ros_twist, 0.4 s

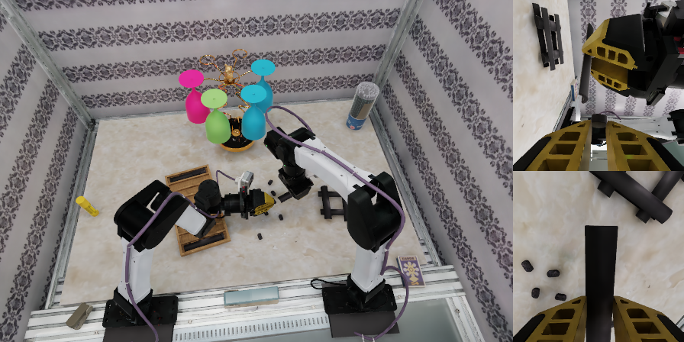R 302 -153 120, 3 -14 -99, -88 -47 4, 19. L 260 -70 131, -1 -100 -1, 2 -1 100, 10. Camera -127 -14 933, 53 -2 -85, -5 -100 0

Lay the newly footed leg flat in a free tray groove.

right_twist: {linear: {x: 0.001, y: 0.000, z: -0.002}, angular: {x: -0.02, y: 0.00, z: -0.01}}
right_gripper: {position: 0.000}
left_twist: {linear: {x: -0.001, y: 0.000, z: -0.002}, angular: {x: 0.00, y: 0.00, z: 0.00}}
left_gripper: {position: 0.003}
